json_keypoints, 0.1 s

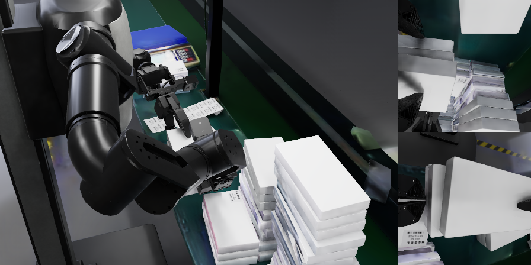R 244 -191 126, 8 57 -82, 99 2 11, 0. L 242 -8 148, 21 -81 -55, 9 -54 84, 85. Camera -41 -1039 926, 25 79 -57, 95 -30 0
{"right": {"points": [234.0, -259.2, 223.9, 233.7, -190.9, 124.7, 253.5, -190.5, 126.9]}, "left": {"points": [216.7, 89.3, 213.9, 246.7, -36.4, 192.2, 237.1, 20.2, 104.5]}}

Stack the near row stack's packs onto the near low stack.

{"right": {"points": [233.3, -265.3, 226.3, 233.0, -195.0, 128.6, 252.9, -194.5, 130.9]}, "left": {"points": [218.4, 74.4, 216.2, 246.1, -50.8, 194.6, 237.4, 2.1, 109.8]}}
